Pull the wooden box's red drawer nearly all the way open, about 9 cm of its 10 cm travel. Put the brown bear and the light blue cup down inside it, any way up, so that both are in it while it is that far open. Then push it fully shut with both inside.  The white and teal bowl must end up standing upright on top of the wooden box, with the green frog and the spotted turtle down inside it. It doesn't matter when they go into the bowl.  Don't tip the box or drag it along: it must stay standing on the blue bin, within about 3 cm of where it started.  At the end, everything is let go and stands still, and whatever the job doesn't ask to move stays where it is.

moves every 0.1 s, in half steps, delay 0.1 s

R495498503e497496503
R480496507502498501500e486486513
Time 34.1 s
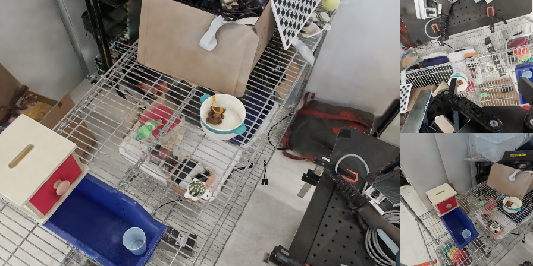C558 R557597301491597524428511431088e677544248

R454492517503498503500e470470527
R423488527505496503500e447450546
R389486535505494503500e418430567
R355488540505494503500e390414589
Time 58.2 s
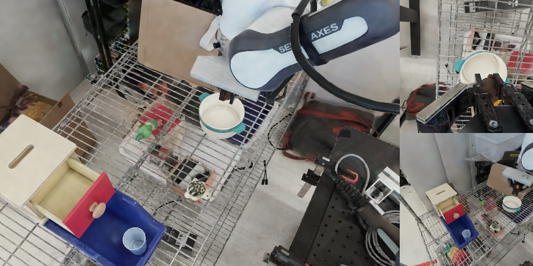C558 R515670381494600504408492539023e597543313

R495504503
R495504503
R495504503
R497504503
R497504503
R480500497502492501490e491506502
R438490475504472499490e480512499
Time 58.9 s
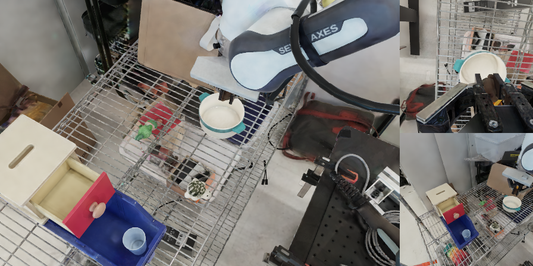C558 R514670381493600505407492537023e596543313

R378472443507442496490e461522492
R313452403512410495490e441534487
R267432362515386490490e425546478
R325448394511414490490e440540486
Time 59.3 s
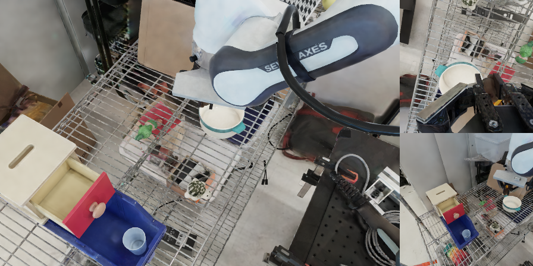C558 R489663365491599510400492496023e591545309

R319440378515406490490e432548482
R318428367520394489490e429554479
R303410338524382488490e421562469
R354430379517416490490e438552477
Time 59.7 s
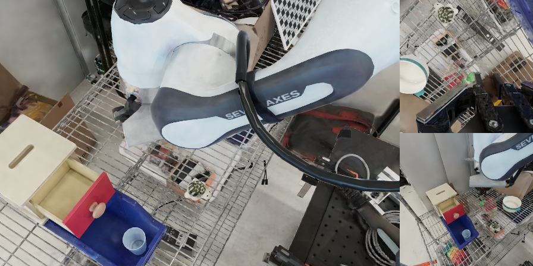C558 R462652341487598516416498446022e582550304

R367428376517422490490e439554474
R386430391520424489490e443554475
R397430403519430491490e446554477
R420444425514448493490e457546482
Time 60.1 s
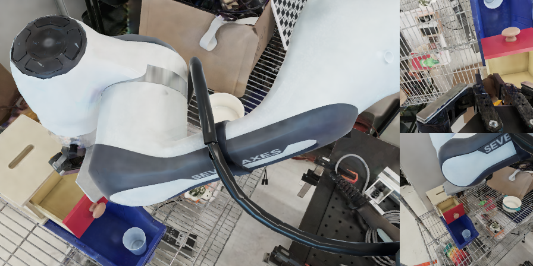C558 R447643323483596521438506422022e576554299

R452466463508468494490e469536492
R476484496502484492490
R490494514500490494490
R493496517500494494490
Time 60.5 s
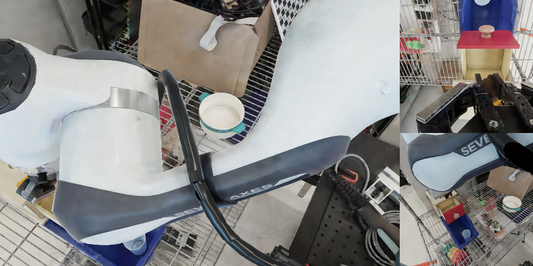C558 R442639317481596523447510416022e573557297

R496494514499494496490
R497492510499496496490
R498492508
R498494501
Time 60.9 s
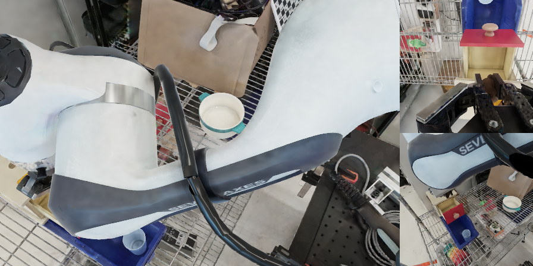C558 R442639319483596523449511415022e572559297

R498496499
hold
hold
hold
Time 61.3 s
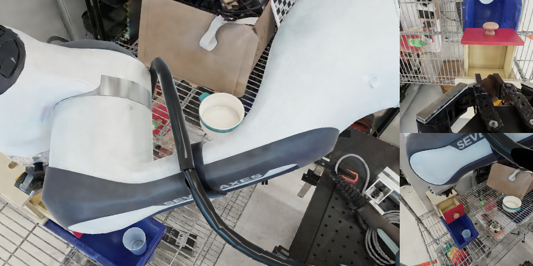C558 R441638319483596522449511414022e572559298

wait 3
R499528502
R499554504
R497580505
R492596508
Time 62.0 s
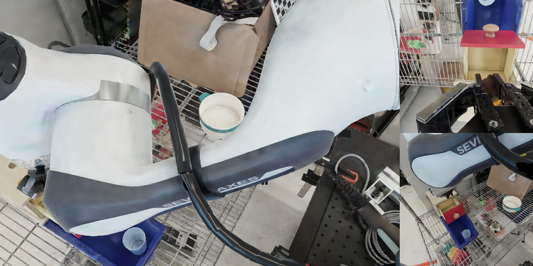C558 R442643319485596522450511414022e571561298

R489602510
R489602510
R486592513
R484578512500502506490
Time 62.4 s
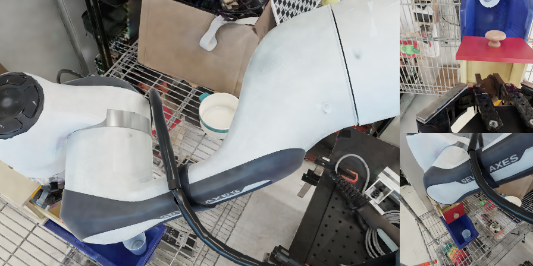C558 R441659320485597521451511414022e567567300

R482560514500502506490
R476544514502502507490
R471530517502504507490
R469524517502502507490
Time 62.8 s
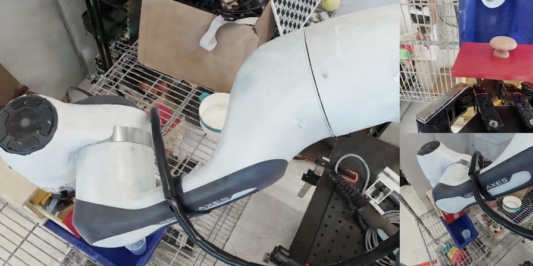C558 R440667322486597521451511414022e565572301

R472518513502502507490
R474516512502502507490
R475514510503500505490
R475514510503500505490
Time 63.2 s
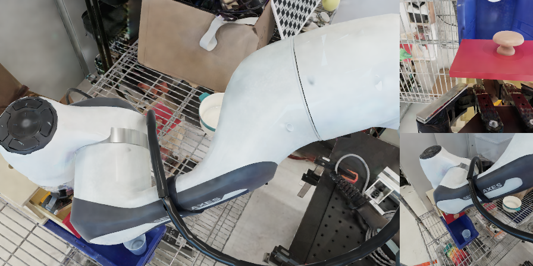C558 R438670323485597520450510414022e564576302

R475514510503500505490
R477516510503500505490
R480512507505498505490
R482506506505498503490
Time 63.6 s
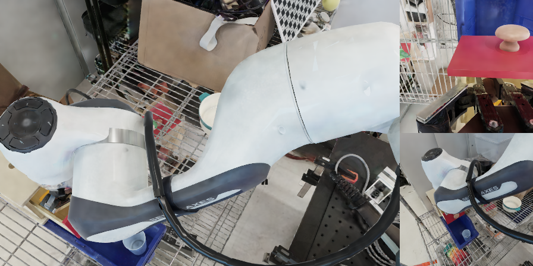C558 R437672325485597520449510415022e563578302

R483500502505498503490
R484498500503498503490
R487498501
R489498501
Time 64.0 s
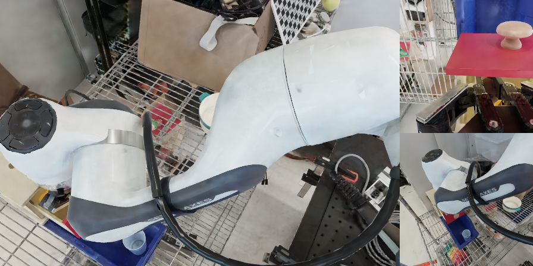C558 R436673325484597520449510414022e562580302

R492500500
R494500498
R497500497
hold
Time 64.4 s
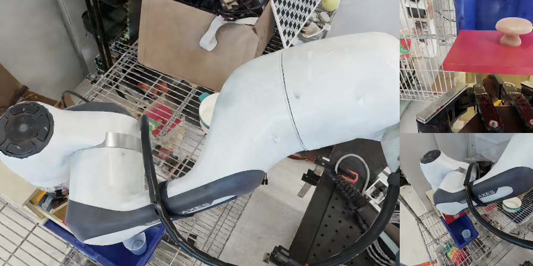C558 R435672325484596522450511414022e562580301

hold
hold
R498500499499500502526
R499500498499500502526
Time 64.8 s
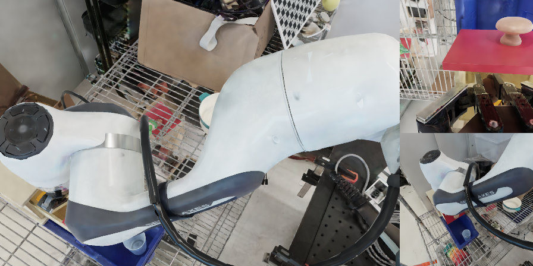C558 R434672325484596522450511414026e561580301

R501502498498500501526
R502502499498500501517
R502502499500500500508
R504502499
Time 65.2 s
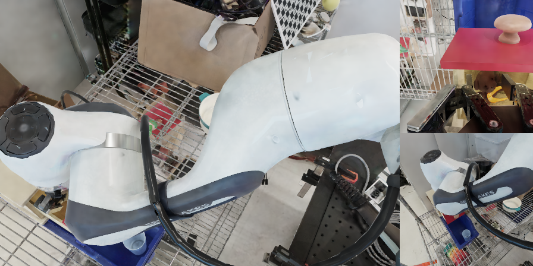C558 R434672325483596522450510414048e561580301

R504502499
R504502499
R504500499
hold
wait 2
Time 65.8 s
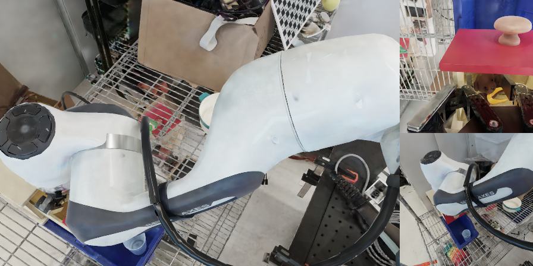C558 R434673325483596522450510414047e562580301

R508462492
R512426485
R521382475
R531352467
R557366455499502498500
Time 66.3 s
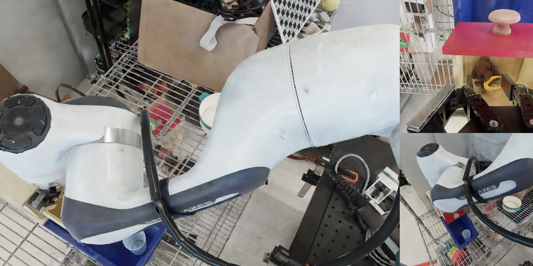C558 R433658322479595522450510414047e565572300

R578394448496502499500
R598444443494502500507
R610482444493504502507
R614506445494504507509
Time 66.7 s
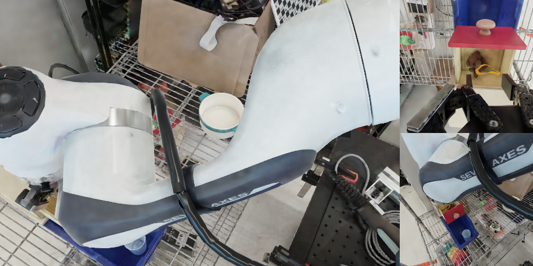C558 R441648315477595521451507413055e573558298

R616514444494504509500
R616522446494504509505
R613524447496502507500
R600540456498502506500
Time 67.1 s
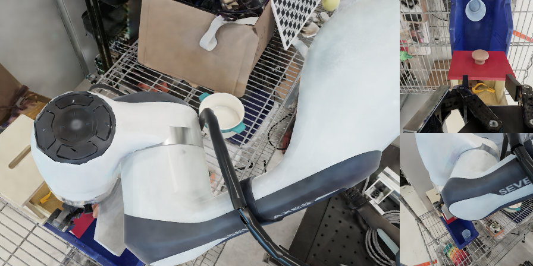C558 R452653308473595518450502413060e580550297

R588552465
R571568475
R555576486
R535552493
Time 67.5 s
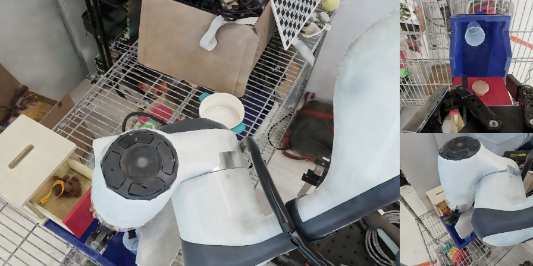C558 R463663303472595517450501413060e584545296

R522550493
R513546491
R509550488
R505540489
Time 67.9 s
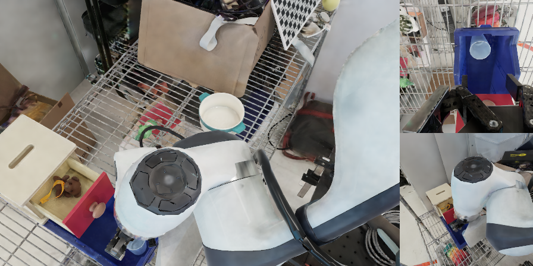C558 R467670303472594518450501414060e584546296

R503538490
R500532492
R500528492
R500526492
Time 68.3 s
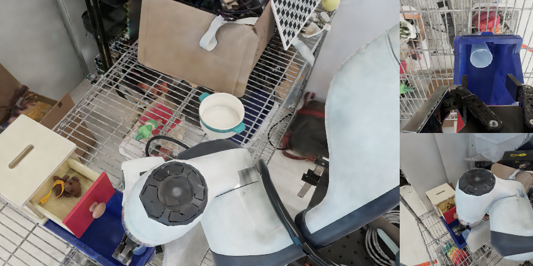C558 R469675303472594518450501414060e582548296

R498524491
R498524493
R498524493
R498522493
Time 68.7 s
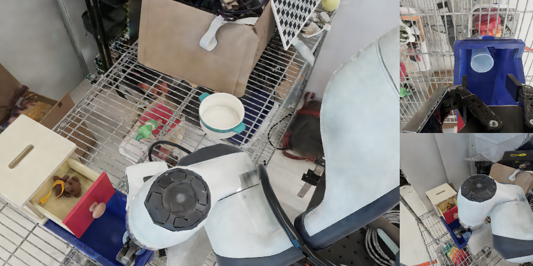C558 R469678302472594518450501414060e581548296

R498516493
R496510493
R496506493
R494504492
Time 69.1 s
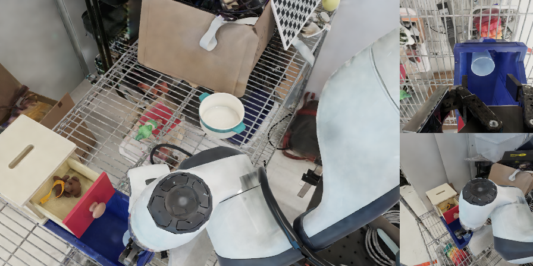C558 R470679302472594518450501414060e580549296

R493504494
R495504495
R495504497
R496502499
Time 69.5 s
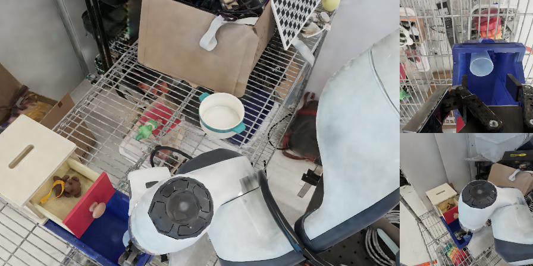C558 R470680301472594518449502414060e580549295

R496500501
R495500503
R495500503
R496500501
R496500501
R496500501
hold
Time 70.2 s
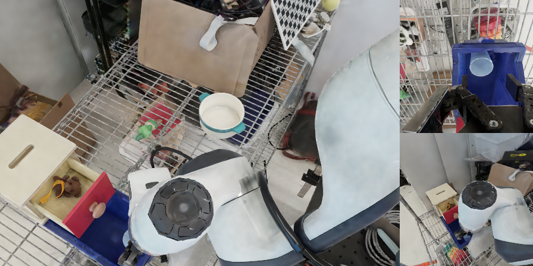C558 R469680302472594518449502414060e580550295

hold
hold
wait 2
R490516506510500511500
R478534513520500520500
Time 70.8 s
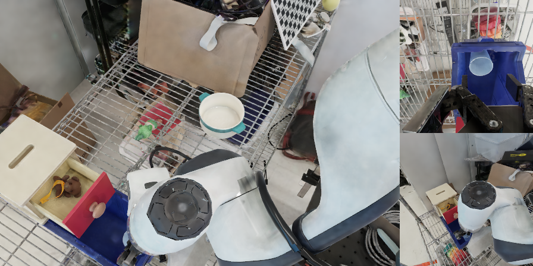C558 R468680303469593521450503414060e578551293

R476558512518500519500
R478572507511500513500
R478560505506500508500
R477550508
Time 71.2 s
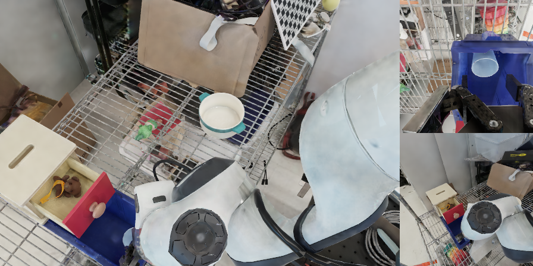C558 R467689304463589527450506414060e574555289

R479540509
R481534508
R486528507
R488520505
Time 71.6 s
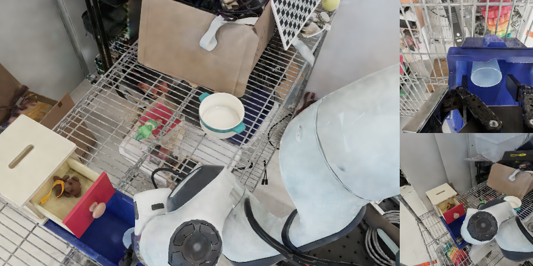C558 R465695305463588528450506414060e570560288

R491516504
R491516502
R493516502
R493518502
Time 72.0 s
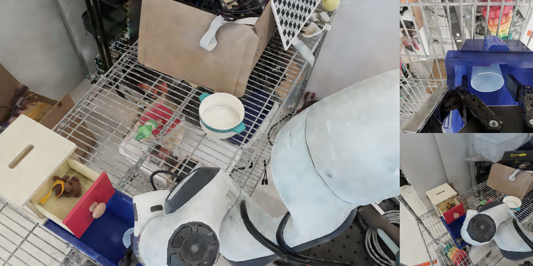C558 R464697305463588528450506414060e568562288

R493518502
R493512502
R494506500
R496500501
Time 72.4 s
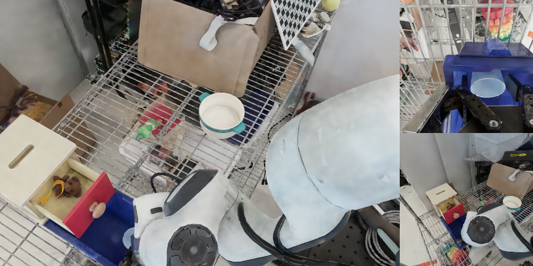C558 R464700305463588528450506414060e567564287

R496498501
hold
hold
hold
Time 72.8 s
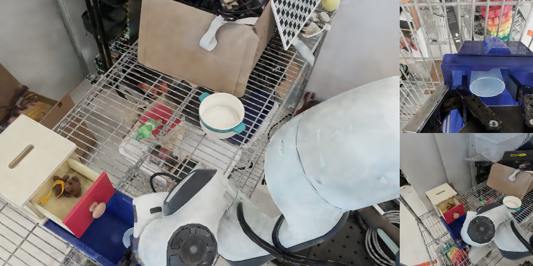C558 R463699305462588528449505414060e567564287

hold
hold
R502500501500500500460
R502500501500500500460
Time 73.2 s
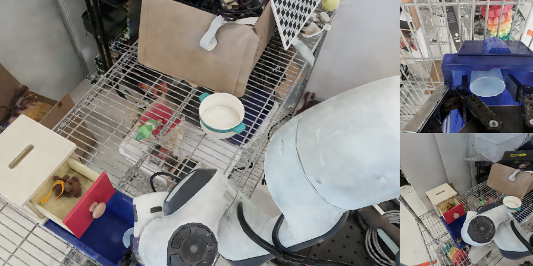C558 R463700305462588528449505414058e567564287

R502500501500500500460
R502500501500500500460
R502500501500500500460
R502500501500500500460
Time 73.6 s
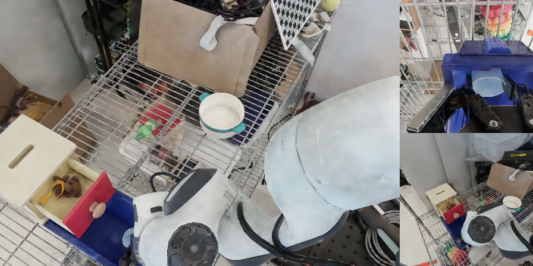C558 R463700305462588528449505414048e567564287

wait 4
R498464499
R496428501
R492382498
R494344498
R503326497502500494490
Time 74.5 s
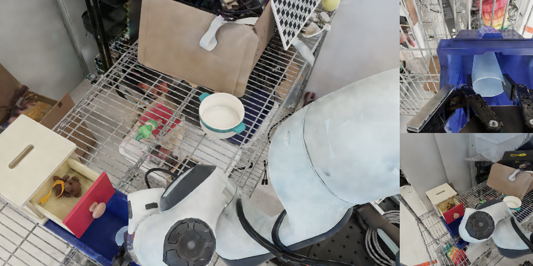C558 R457686304458587527449503414048e572558289

R514322493502500492490
R524326488501500490490
R528334487501500488490
R526338486501498488490
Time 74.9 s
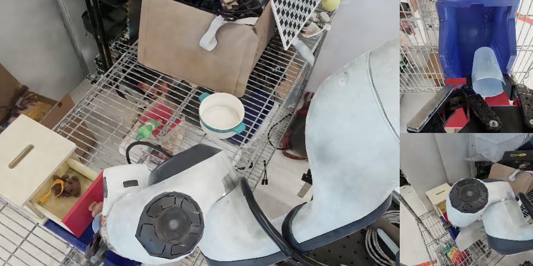C558 R454663303458586528448502414048e580548290

R524342488501498488490
R506364500501498490490
R487382511501498490490
R464422526501498490490
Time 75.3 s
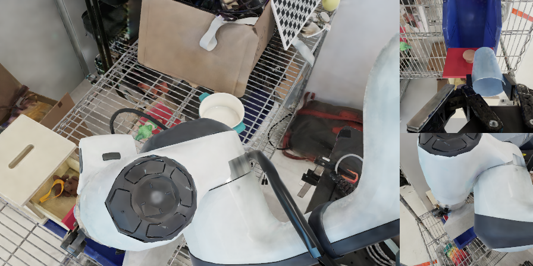C558 R453640302458586528448503415048e587542289

R447454538499498489490
R459484529499496489490
R454504527496496491490
R453514523496496491490
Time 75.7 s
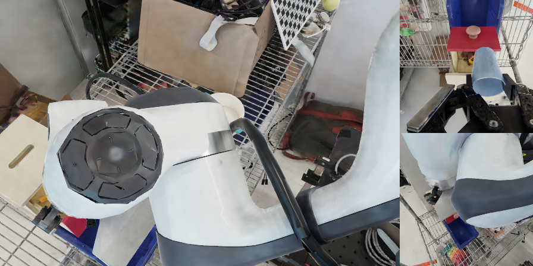C558 R445634309459586530448505415048e585544291

R453514523496496491490
R463508515496496491490
R468506512496496491490
R473502509496498491490
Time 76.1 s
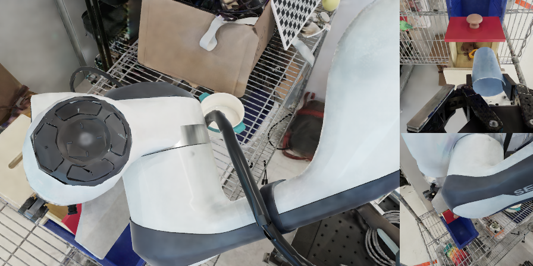C558 R440635312459586530448505415048e581548292

R477500508496498491490
R480500507494496490490
R482502506494496490490
R484502504494496490490
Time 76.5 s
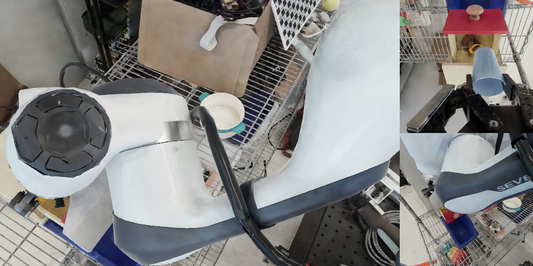C558 R437635314459586530448505415048e578550293

R484502504496496493490
R487502503496496493490
R492502500494496492490
R496500499494496490490
